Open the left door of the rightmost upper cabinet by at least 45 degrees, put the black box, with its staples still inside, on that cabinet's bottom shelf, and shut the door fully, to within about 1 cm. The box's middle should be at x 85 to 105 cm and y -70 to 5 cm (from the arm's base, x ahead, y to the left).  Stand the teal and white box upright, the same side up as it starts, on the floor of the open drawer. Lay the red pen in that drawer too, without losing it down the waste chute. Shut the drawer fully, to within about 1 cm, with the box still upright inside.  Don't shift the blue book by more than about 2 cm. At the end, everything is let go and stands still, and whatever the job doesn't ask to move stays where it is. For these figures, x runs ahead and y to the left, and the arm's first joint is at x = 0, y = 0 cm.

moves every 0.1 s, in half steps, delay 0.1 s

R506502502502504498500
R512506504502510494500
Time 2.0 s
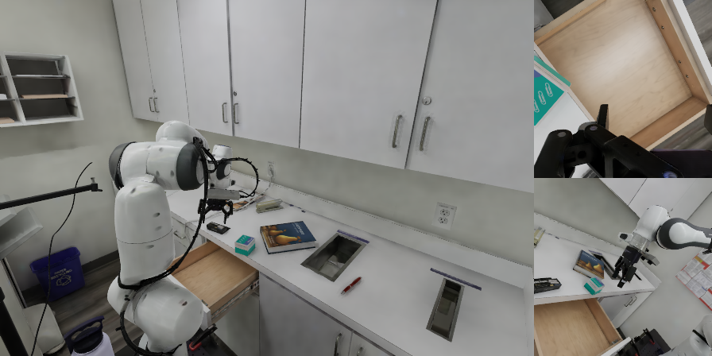C520 R442646496485598488406482473088e438544391

R530514511506522488500
R546522517511532482500
R571536524511548478500
R589546527511562474500
R603558533509570476500
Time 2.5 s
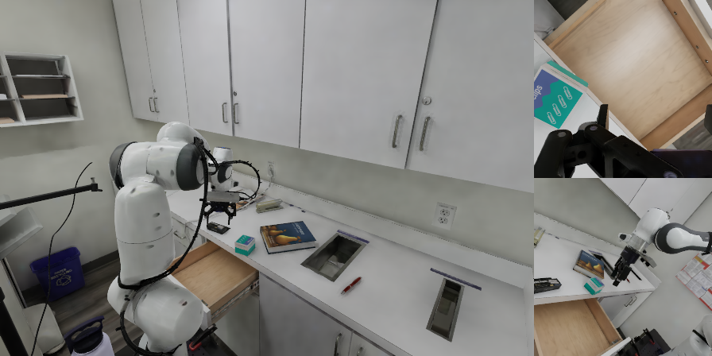C520 R447649499490599494401490489088e439544391

R609568537509572480500
R607574539504566486500
R603578539502560492500
R589566537502548496500
R577554538502538496500
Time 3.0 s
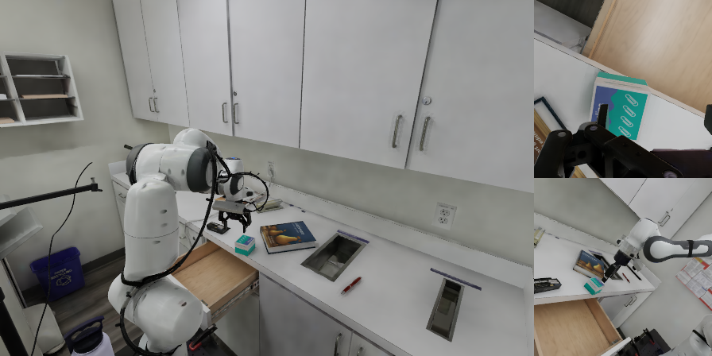C520 R465662504498600499405499530088e444547397

R557536536500526496500
R541522529500516496500
R527510525500510496500
R519502519502506496500
R516500514
